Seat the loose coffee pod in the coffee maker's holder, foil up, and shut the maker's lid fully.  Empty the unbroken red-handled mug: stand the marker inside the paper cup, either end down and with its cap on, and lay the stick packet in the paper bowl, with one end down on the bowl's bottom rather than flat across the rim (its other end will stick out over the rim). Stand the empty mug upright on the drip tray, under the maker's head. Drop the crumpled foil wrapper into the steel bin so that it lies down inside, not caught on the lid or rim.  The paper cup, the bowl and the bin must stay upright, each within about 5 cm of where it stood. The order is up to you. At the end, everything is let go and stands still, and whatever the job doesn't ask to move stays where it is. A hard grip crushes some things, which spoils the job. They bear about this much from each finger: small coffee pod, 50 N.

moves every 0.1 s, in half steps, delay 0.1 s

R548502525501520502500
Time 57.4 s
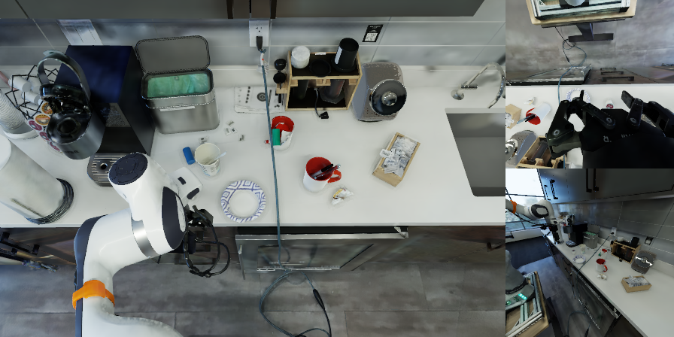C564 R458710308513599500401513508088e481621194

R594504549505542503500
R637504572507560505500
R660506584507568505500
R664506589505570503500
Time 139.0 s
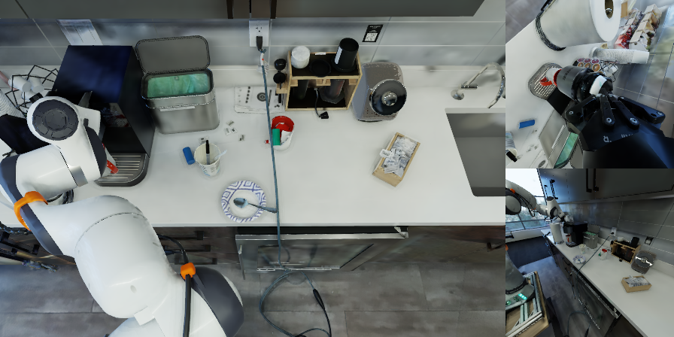C564 R369676371448569550451428549000e472627245

R516544473498500494500
R515536474
R515528477
R515524477
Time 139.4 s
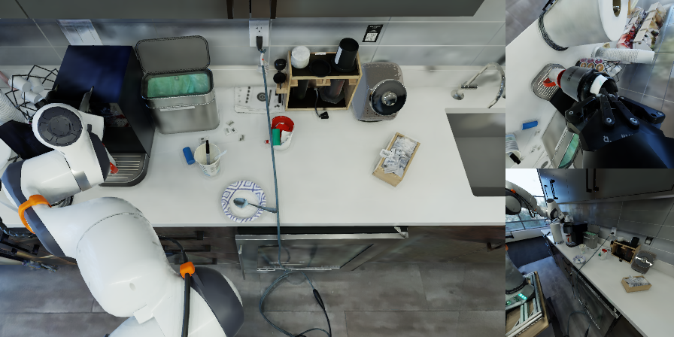C564 R369680371448569550451428549000e472627245

R515524477
R515524477498500494500
R515524477498500494500
R513524481498500494500
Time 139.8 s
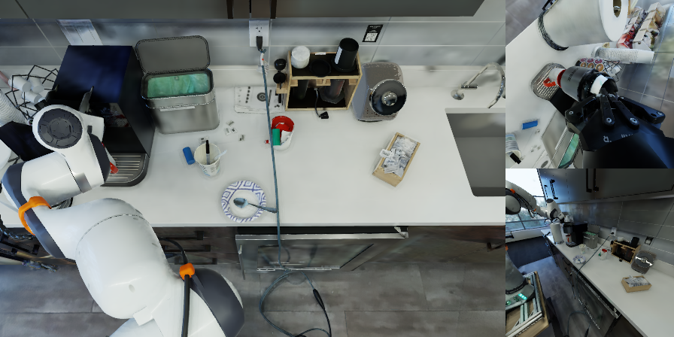C564 R370680370448569550451428549000e472627244

R511524482496500495500
R510524487496498495500
R507524489496498495500
R506524492495498497500
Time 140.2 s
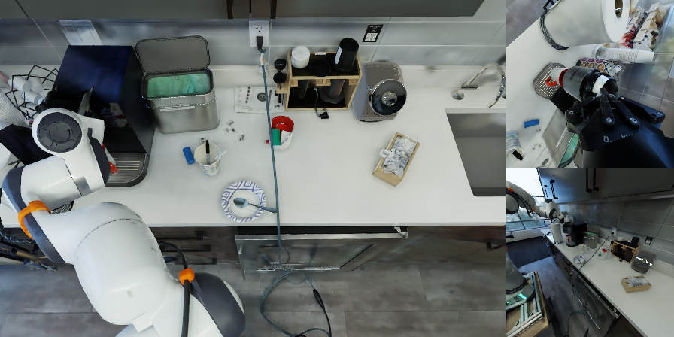C564 R371680369449569551451428548000e472626243

R505524493495498497500
R503524495495498497500
R503524495495498497500
R503524495495498497500
R503524495495498497500
R503524495495498497500
R503524495495498497500
R503524495495498497500
R503524495495498497500
R517490483495498497500
R528456471495498497500
R555432441495498497540
R575404418498500501540
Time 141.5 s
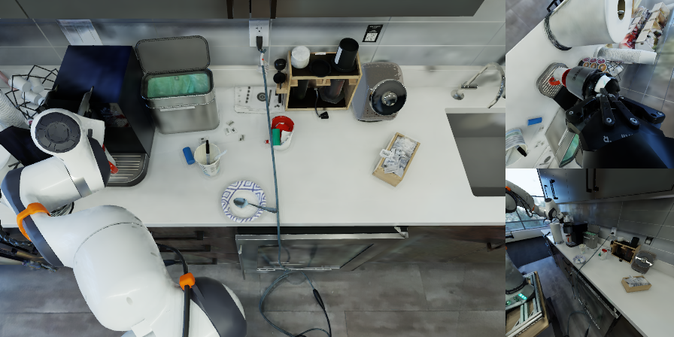C564 R373680366450571549449430550001e473625239

R585402405503498503540
R588412394504498502540
R571434411504496502540
R551450433506496500540
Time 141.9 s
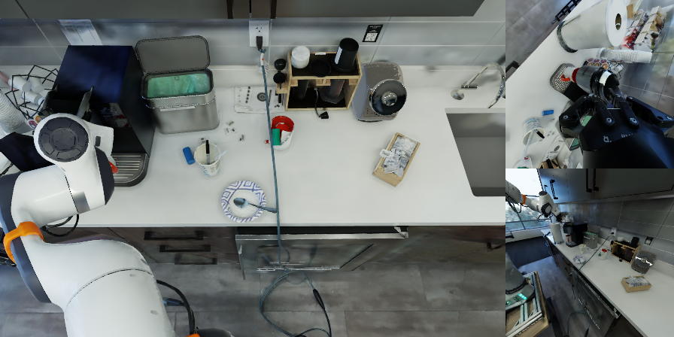C564 R385671354451573548449431552035e477620223

R526460462505496503540
R504466483505496503540
R492468496504494505530
R484466503505494506522
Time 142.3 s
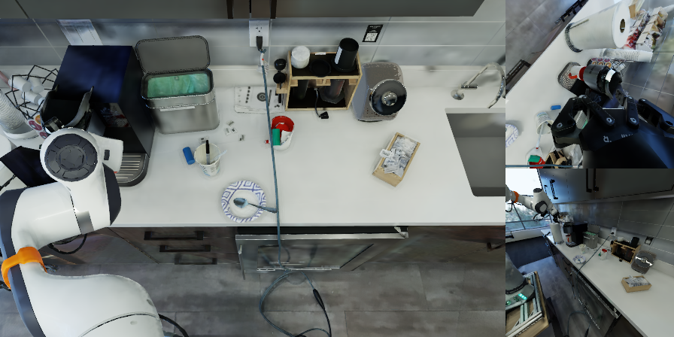C564 R392669347453573549449432553071e480619213

R482464507505494506513
R482460507505494506500
R482462507507494505500
R485470507504496505500
